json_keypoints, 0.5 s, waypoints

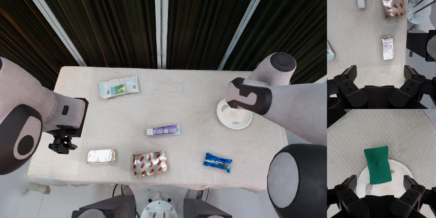R 575 -389 108, 16 -10 -98, -59 -81 -2, 85. L 322 241 315, -2 0 -100, -100 1 2, 85. Camera 194 -34 859, 37 2 -93, 4 -100 0
{"right": {"points": [555.5, -377.6, 226.0, 605.7, -346.8, 109.0, 543.9, -431.6, 107.3]}, "left": {"points": [323.8, 240.6, 434.6, 269.4, 241.9, 315.4, 374.3, 240.3, 313.7]}}

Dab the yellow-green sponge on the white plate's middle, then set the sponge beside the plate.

{"right": {"points": [562.7, -383.9, 204.4, 610.6, -348.1, 87.9, 559.3, -439.6, 85.9]}}
